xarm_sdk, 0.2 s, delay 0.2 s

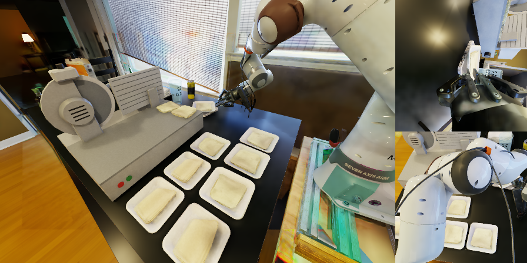R 620 -264 57, 71 50 -50, 42 27 87, 17. Camera 198 494 473, 50 -63 -59, -80 -60 -4
arm.set_servo_cartesian([619.8, -263.9, 56.9, 120.0, -1.2, 124.6])
arm.set_gripper_position(159)

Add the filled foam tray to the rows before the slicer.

arm.set_servo_cartesian([620.0, -263.3, 49.9, 119.6, -0.8, 124.6])
arm.set_gripper_position(161)
